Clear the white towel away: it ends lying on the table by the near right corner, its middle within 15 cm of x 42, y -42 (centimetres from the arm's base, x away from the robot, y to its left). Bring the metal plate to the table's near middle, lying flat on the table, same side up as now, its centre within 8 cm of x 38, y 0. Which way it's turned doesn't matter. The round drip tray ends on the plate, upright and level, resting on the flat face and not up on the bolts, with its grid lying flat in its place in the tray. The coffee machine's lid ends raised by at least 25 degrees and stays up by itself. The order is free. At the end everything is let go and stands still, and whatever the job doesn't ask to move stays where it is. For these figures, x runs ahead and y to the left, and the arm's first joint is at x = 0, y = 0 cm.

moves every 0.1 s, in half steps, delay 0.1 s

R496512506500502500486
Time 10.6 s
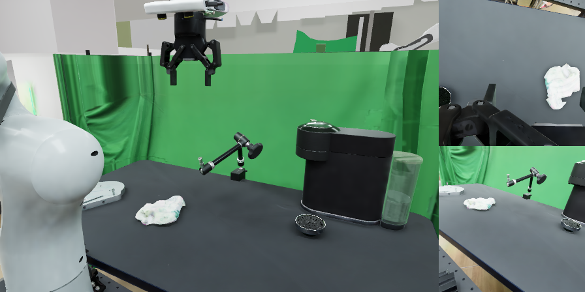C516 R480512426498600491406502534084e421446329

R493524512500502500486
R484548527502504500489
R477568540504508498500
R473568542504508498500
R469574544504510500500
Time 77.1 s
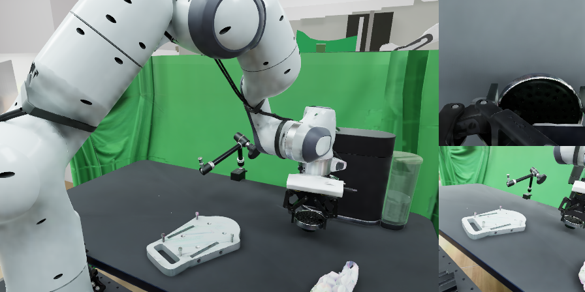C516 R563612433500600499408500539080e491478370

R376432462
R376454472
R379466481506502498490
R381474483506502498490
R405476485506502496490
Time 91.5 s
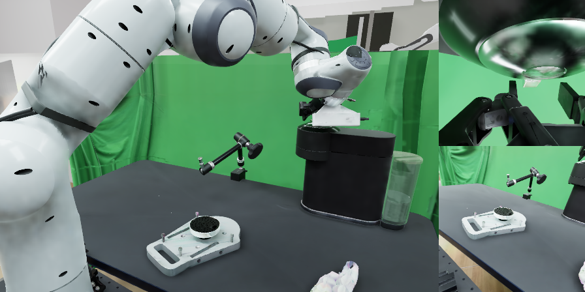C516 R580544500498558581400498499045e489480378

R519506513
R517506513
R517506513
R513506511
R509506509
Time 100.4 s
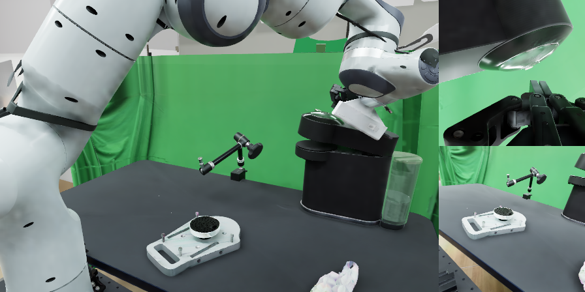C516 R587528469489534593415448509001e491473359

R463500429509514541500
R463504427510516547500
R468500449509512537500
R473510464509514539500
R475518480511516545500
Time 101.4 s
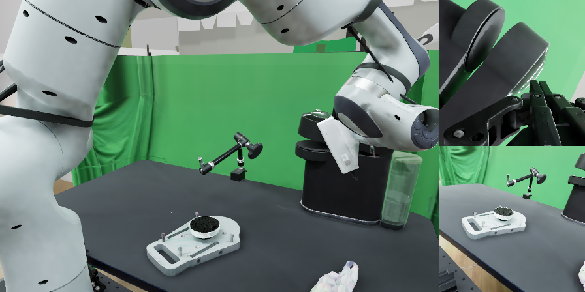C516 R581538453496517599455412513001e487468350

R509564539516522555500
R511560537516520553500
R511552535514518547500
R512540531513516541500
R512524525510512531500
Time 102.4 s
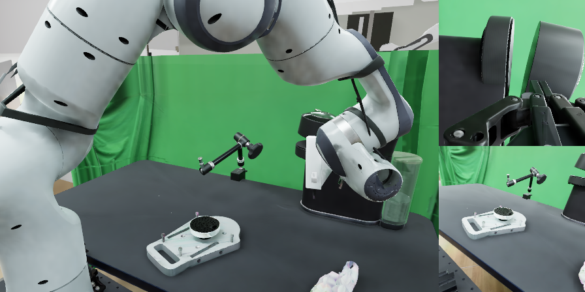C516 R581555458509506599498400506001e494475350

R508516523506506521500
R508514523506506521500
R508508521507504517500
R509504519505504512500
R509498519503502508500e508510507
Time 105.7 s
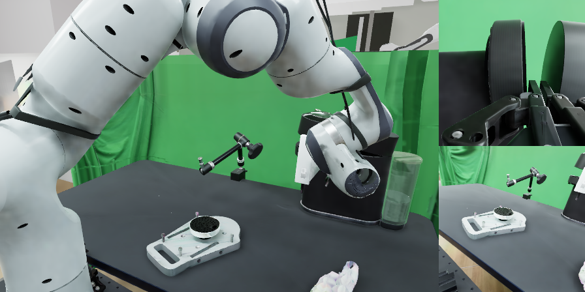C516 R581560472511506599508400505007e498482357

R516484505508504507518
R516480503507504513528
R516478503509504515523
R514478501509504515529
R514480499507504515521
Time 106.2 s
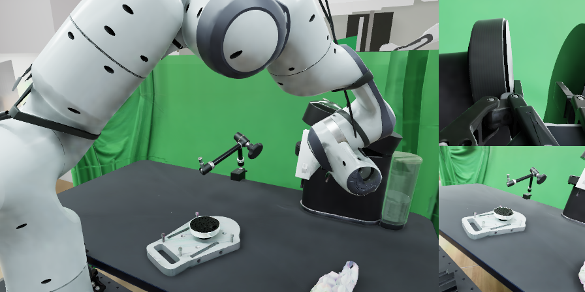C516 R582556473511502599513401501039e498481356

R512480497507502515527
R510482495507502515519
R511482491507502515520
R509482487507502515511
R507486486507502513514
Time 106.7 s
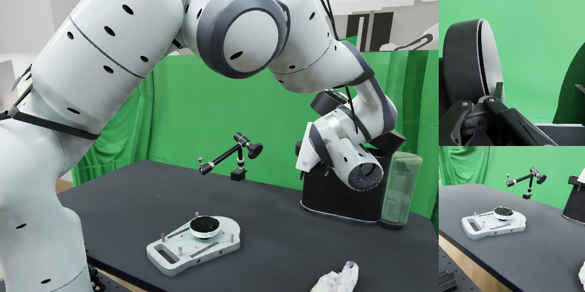C516 R584551474511500599520402497072e498481356

R505490484505502508509
R505494484504502506506
R503498482
R503500482
R503500482
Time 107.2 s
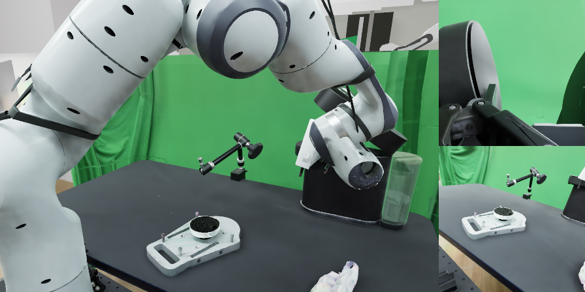C516 R584550475512499599523403496084e498481356

R503500482
R503500484
R501498488
R501498492
R498498496
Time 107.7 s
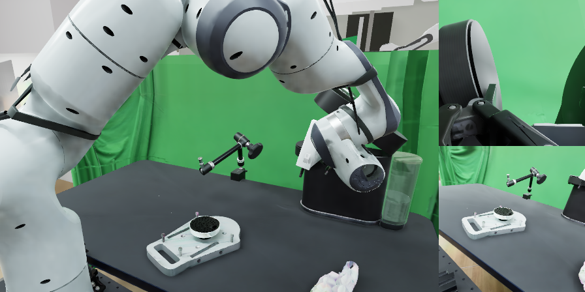C516 R585550473512498599525403495084e498481355

R498498496
hold
hold
hold
hold
R498498504
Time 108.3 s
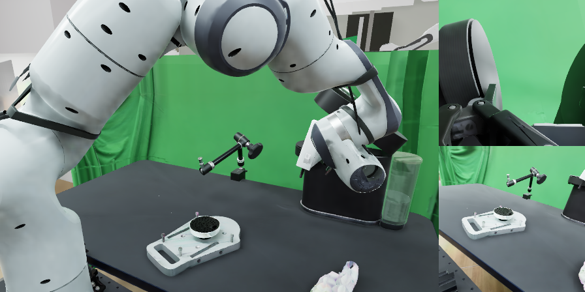C516 R585550472513498599525403495084e497481355

R498498504
R498498504
R500498504
R500498504
R500498506
R500498506
R500498504
R498498502500500498487
R498498500500500498487
R496500494500500498489
R493504487
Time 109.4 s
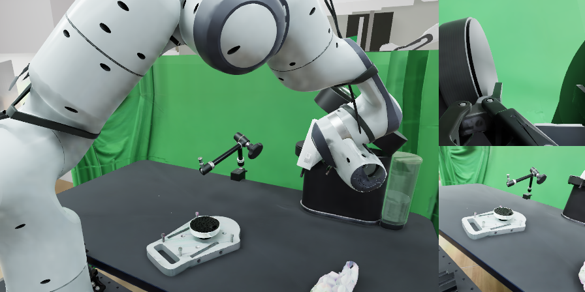C516 R585549471513498599525403495071e497480355

R487508465
R484508447
R482506450
R480504450
R475504458
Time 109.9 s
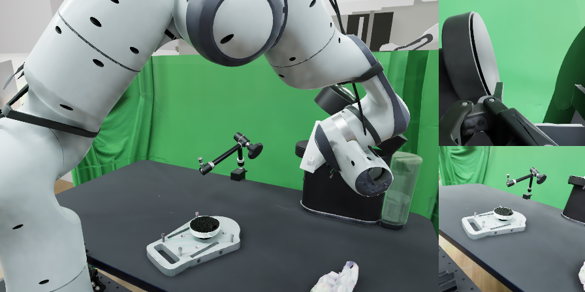C516 R586550465514499599525403495070e496478352

R473504466502494498500
R472504472502494498500
R474506476502492498500
R473506480500492498500
R475506484500492498500
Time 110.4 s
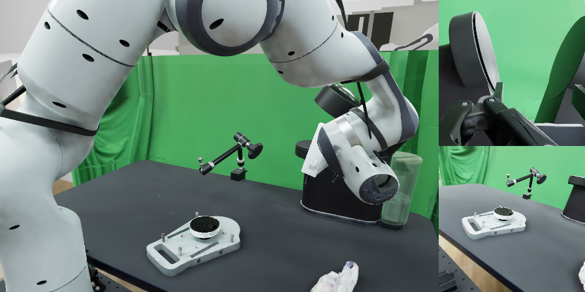C516 R586549458516498599526404494070e494476349

R475506486500492498500
R475506486500492498500
R475506490500492498500
R476506494500492498500
R476506500500492498500
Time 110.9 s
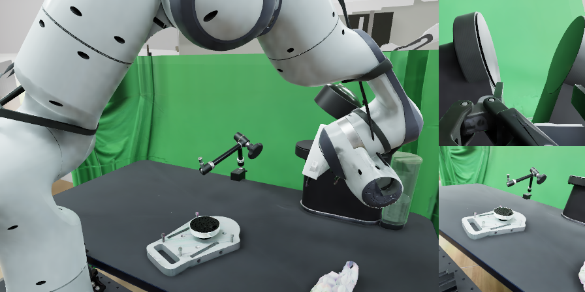C516 R585550454516498599526404494070e494475348

R476506502500492496500
R478506504500492496500
R482506503500494498500
R490504501
R496500502
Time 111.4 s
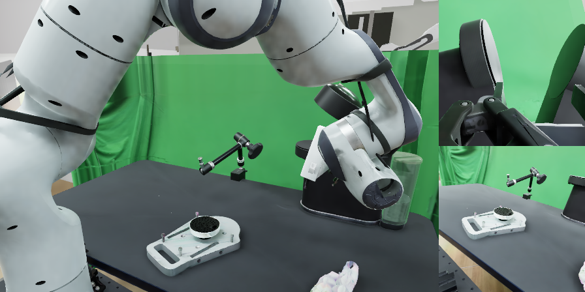C516 R583550454513498599525403495070e493474347

hold
hold
hold
hold
R502504502
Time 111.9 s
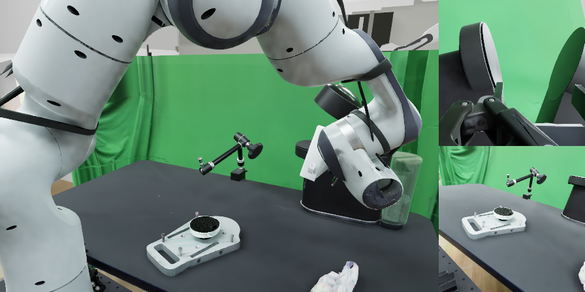C516 R582550454512498599525403495070e493474347

R502504500
R502504500
R504504500
R504502500
R504502502
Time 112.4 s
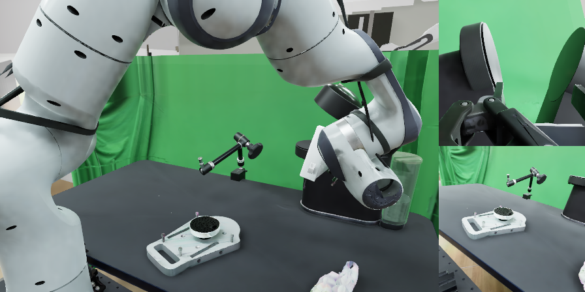C516 R582550454512498599525403495070e493474347

R504502502
R504502502
R504502502
R504502502
hold
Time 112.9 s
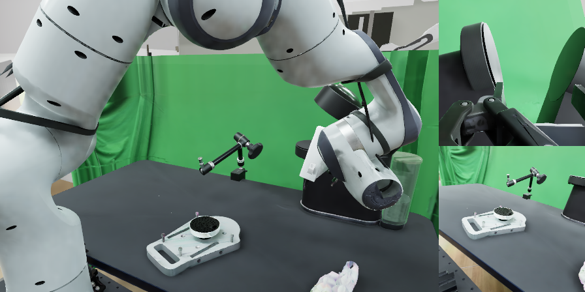C516 R582550454512498599525403495070e493474347

R504500500
R504500500
R504498500
R504498500
done
